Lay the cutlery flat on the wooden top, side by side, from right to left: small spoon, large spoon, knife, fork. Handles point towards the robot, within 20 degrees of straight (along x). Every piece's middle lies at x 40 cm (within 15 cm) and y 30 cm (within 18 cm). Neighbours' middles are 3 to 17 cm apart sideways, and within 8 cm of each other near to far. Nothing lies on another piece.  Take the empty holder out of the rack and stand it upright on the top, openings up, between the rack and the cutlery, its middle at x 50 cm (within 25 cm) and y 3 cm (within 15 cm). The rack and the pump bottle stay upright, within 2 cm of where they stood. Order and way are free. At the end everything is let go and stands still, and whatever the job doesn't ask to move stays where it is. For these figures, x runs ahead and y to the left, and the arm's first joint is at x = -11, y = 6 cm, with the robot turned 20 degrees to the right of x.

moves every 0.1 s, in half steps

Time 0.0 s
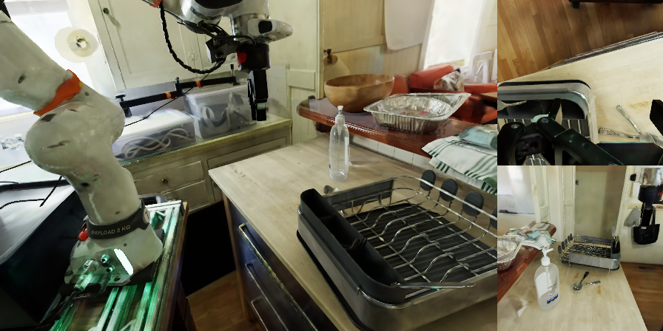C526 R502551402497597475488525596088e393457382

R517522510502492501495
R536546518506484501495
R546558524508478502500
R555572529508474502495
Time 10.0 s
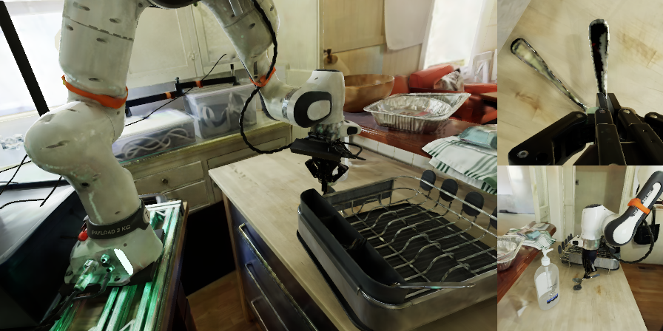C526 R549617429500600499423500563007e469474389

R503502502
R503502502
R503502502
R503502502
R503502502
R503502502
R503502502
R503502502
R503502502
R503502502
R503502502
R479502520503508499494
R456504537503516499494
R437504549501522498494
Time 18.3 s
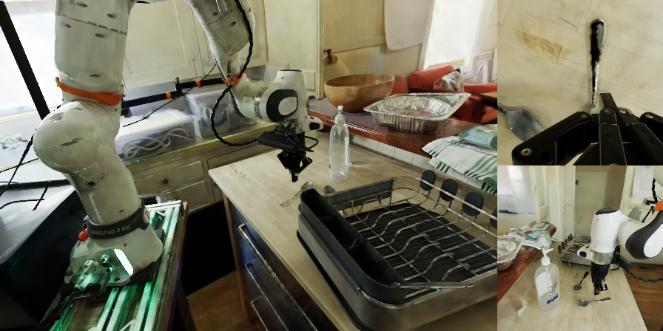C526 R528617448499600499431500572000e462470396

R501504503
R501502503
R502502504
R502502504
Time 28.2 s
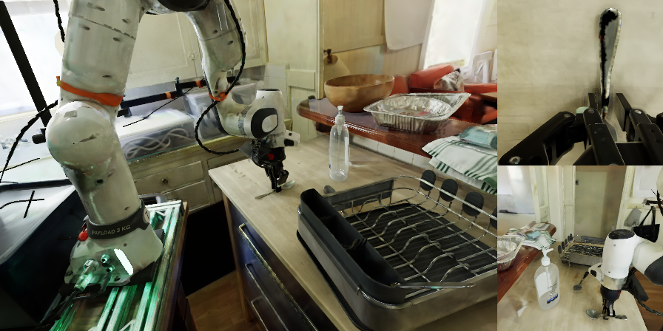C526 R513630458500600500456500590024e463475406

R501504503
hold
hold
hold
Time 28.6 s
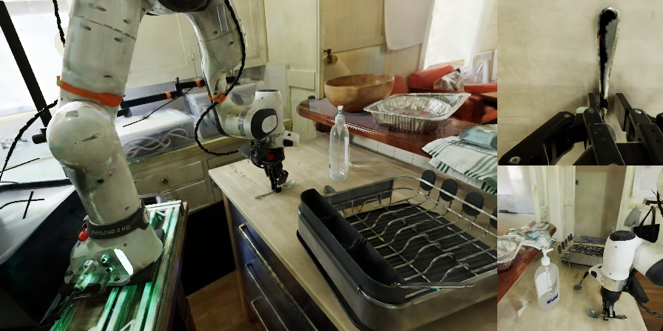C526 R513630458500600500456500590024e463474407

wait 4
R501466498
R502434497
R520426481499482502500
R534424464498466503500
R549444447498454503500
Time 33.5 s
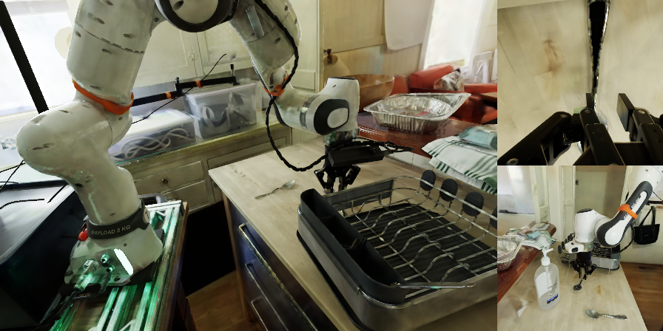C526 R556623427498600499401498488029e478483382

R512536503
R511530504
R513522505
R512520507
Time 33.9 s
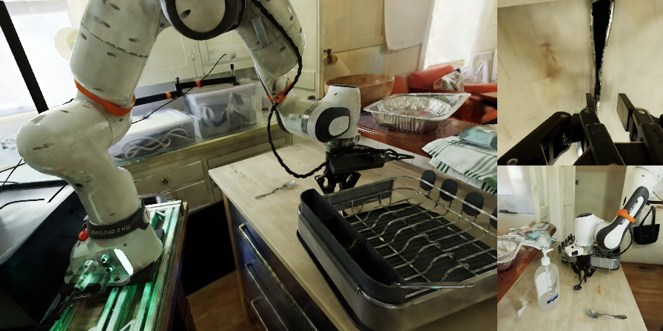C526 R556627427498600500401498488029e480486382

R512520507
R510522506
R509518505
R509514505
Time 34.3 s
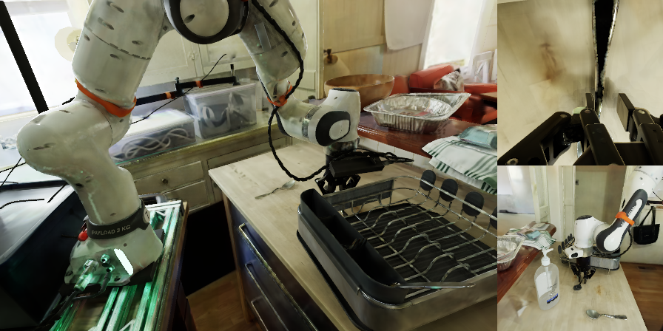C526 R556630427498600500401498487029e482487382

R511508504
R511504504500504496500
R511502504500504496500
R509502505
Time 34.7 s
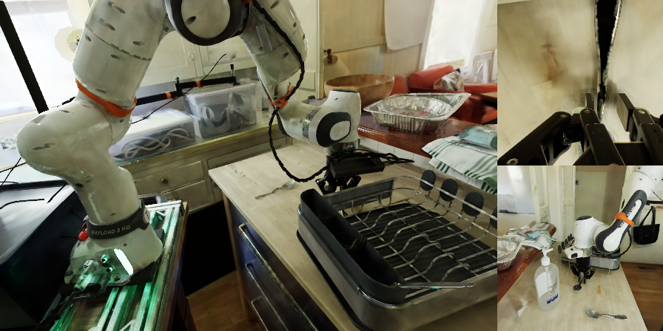C526 R557630427498600500401498488029e482488382

R507502504
R502502504
hold
hold
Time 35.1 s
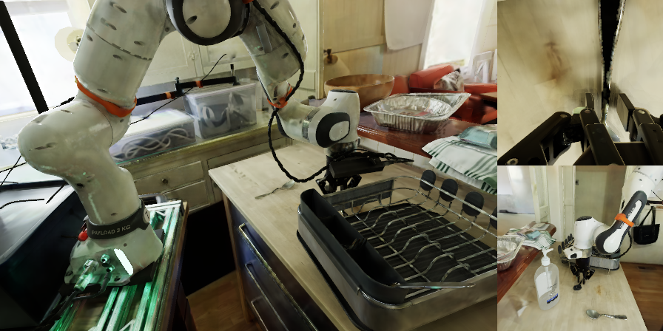C526 R558630428500600500401500489029e482488383

hold
hold
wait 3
R498500499500500500471
R498500499500500500471
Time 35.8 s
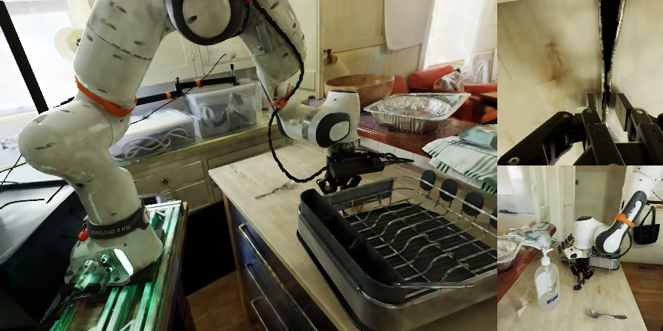C526 R558630427500600500401500489021e482488383

R498500499500500500474
R497500498500500500484
R497500498500500500492
R497500498500500500492
R497500498500500500492
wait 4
R495456509
R492412518
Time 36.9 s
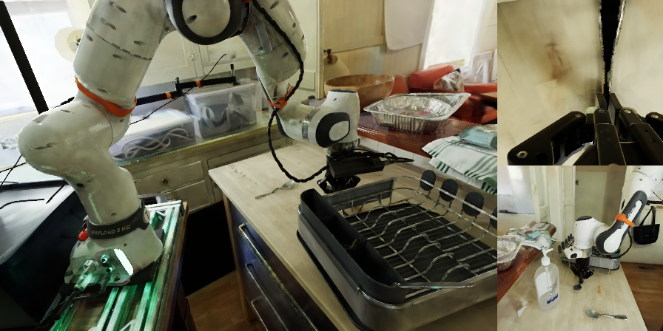C526 R558629428500600500401500489008e481487383

R492414518
R491428511
R487454502
R486476497
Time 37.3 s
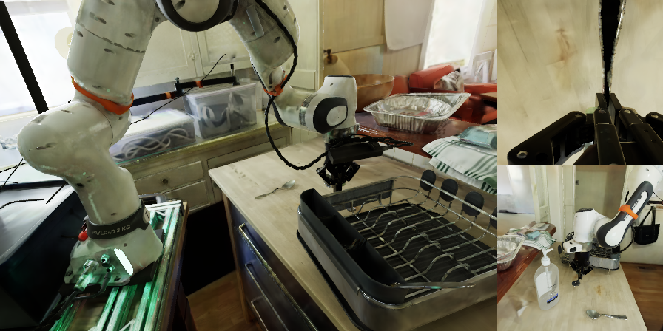C526 R559621430502600500401502488008e478482384

R488486497499502506492
R489486498499502506492
R496484500
R499486502
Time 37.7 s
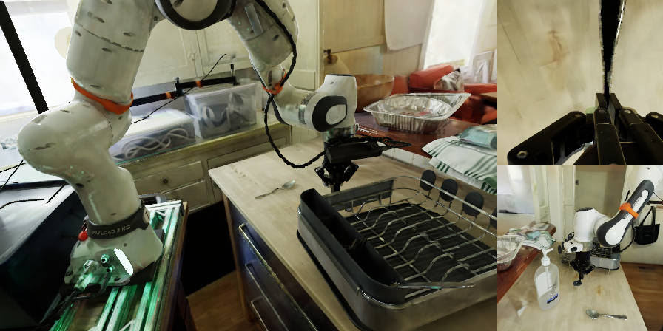C526 R557620430500600500401500489008e477482383

R502490501
R502496501
hold
R503504499
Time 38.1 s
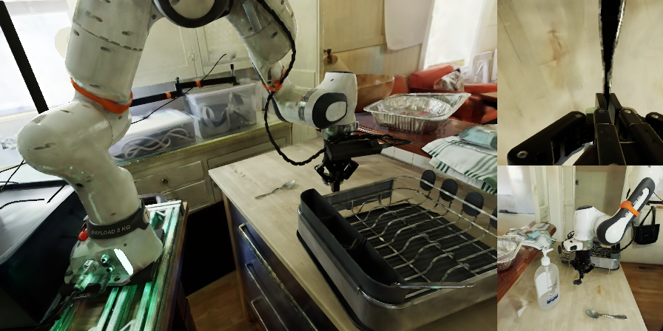C526 R557619430500600499401500489008e477481383

R504504500
R504504500
R503504502
R503504502
R503504502
R503504502
R503504502
R503504502
R503504502
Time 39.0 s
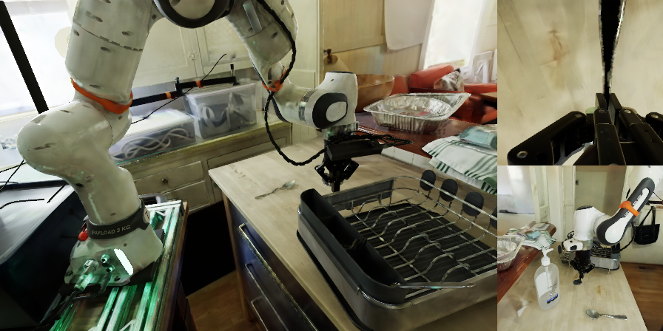C526 R557619430500600499401500489008e477481383

hold
hold
hold
hold
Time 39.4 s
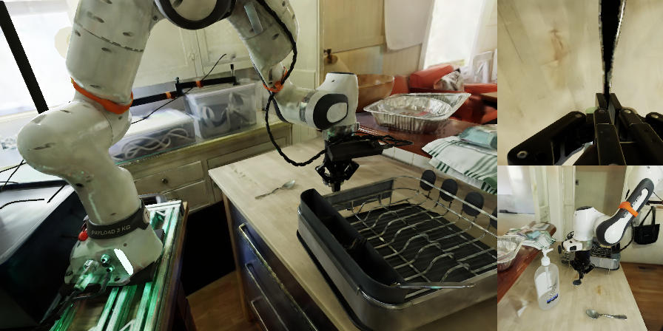C526 R557620430499600500401499489008e477482383

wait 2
R476498514500514500492
R452496528500530500492
R428494544500546500492
R412490553499554497492
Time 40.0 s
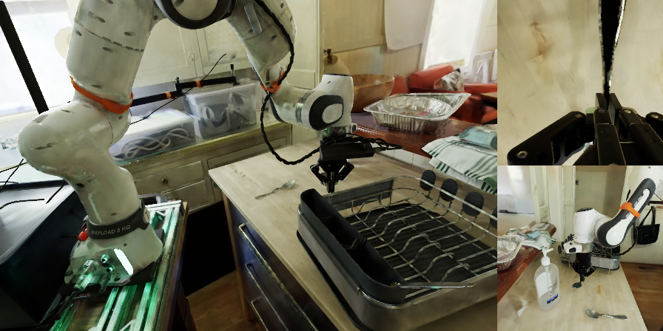C526 R552621434497600501400497502008e476481385

R407484553499558495492
R408480548497560494492
R411478543497560494492
R415478544497560494492
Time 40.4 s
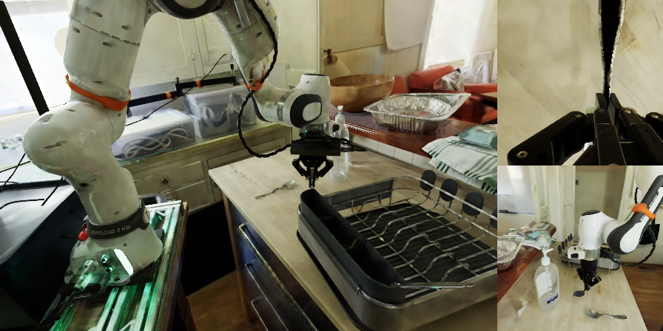C526 R540620444497600500405497530008e472477391

R419478546499560495492
R419478548499562495492
R424480553499562495492
R427482555499562495492
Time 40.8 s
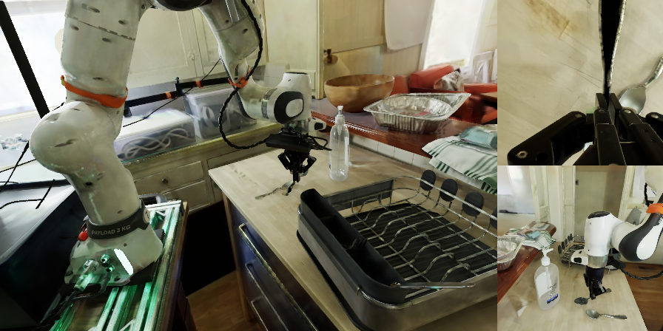C526 R529619454497600500417497556008e467474397

R431482560500562493492
R435482562500562493492
R436484563499562495492
R438486564499562495492
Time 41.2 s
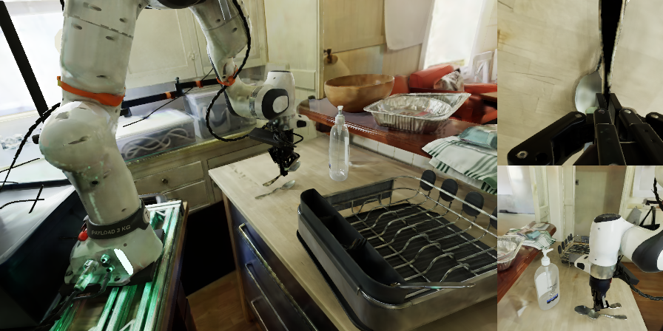C526 R520618466497600500437498577008e463473403

R446506554499552495492
R457520542500542496492
R471528527500530496492
R483538513502520497492
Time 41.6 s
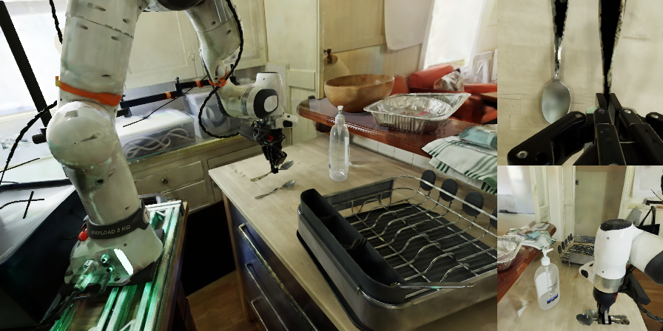C526 R513620473498600499452500588008e461474408

R492542507502514497492
R498542503502508497492
R498536503500506496492
R501530505500504496492
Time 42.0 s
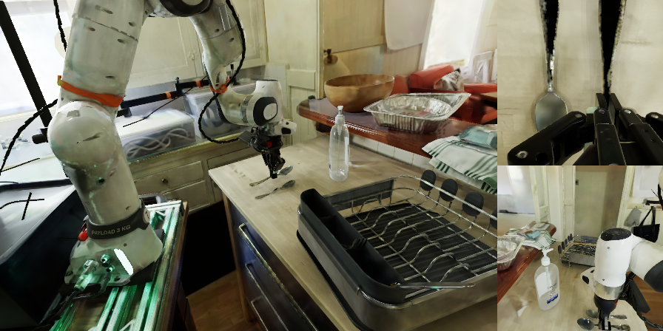C526 R512626473497600500455499589008e463476410

R502524508500504496492
R503520506501504494492
R504518505501504494492
R502516504500502493492
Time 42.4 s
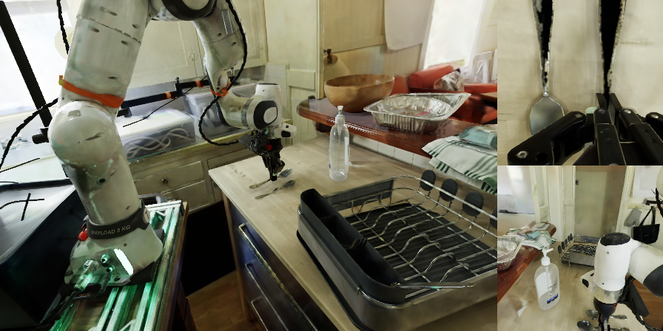C526 R512628474497600500455498589008e464478411

R503514502499502495492
R502514504499502495492
R505510503500502496516
R505508503501502494516
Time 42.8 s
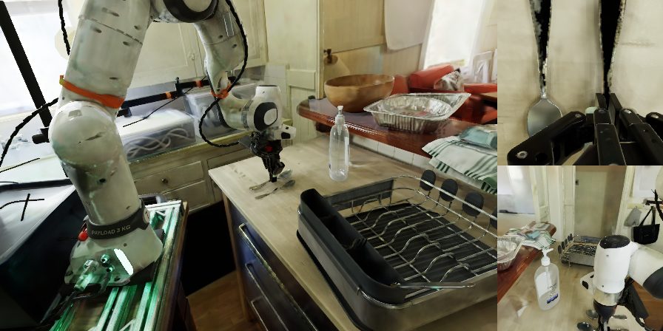C526 R512629474497600500455499589013e464479412

R504506500501502494515
R504504500499502495506
R503504499499502495500
R503504499
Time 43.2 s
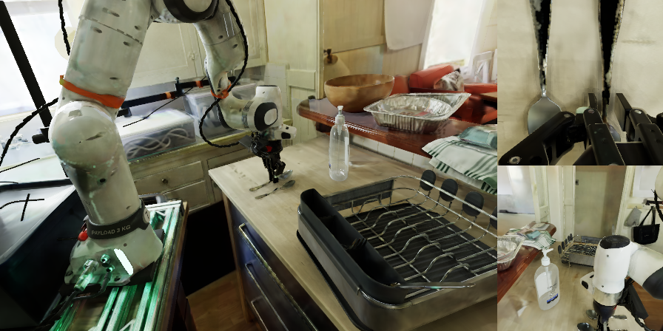C526 R512629475498600500455499589024e464479412

R500504500
R500504500
hold
hold
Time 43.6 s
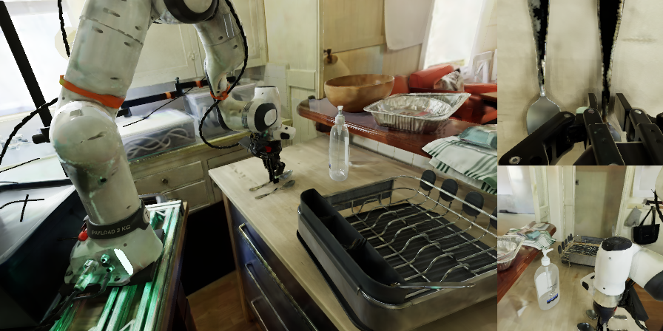C526 R512630475500600500456500590024e464479413

hold
hold
hold
R497498498
R497498498
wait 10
R499464497
R500430496
R505400464498514496500
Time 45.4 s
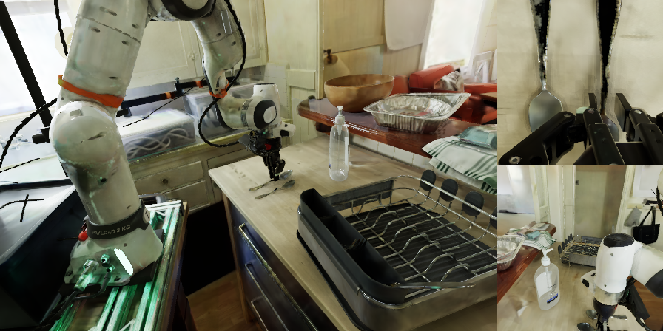C526 R513626475502600500456500590024e462476411

R509380429494528494500
R509376392492540491500
R509378372489548487500
R508384362487552486500
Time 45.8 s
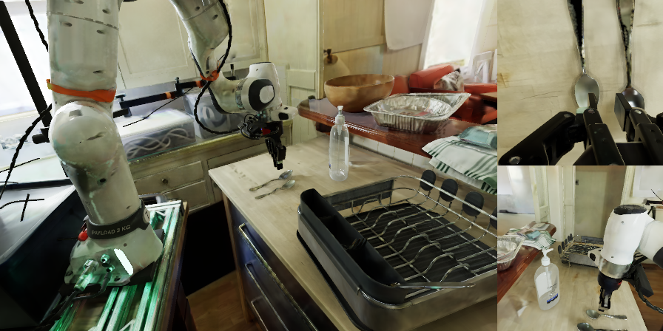C526 R517609463508600497474505596024e451466403

R506388361487552486500
R508390362487552486500
R509390364487552483500
R510390365487552483500
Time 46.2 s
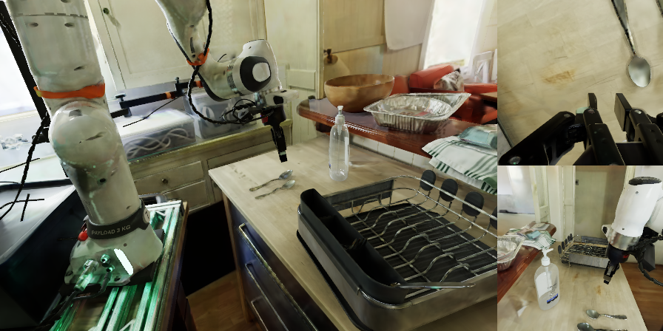C526 R520593444515598489501511599024e437458392

R513390365487552483500
R513400374488548484500
R513410381489544487500
R512430391489542487500
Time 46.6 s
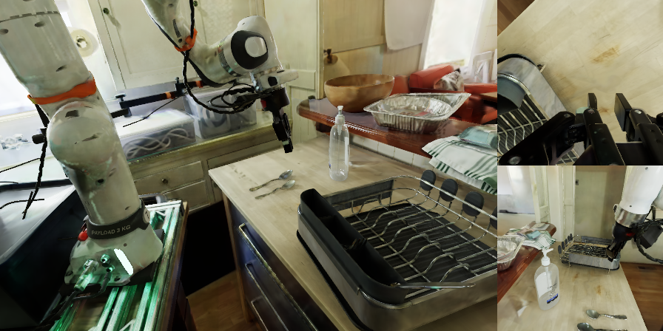C526 R523579426519596480526514595024e425454384

R510444398488540489500
R512460399488540489500
R515470398488540489500
R516480396488540489507
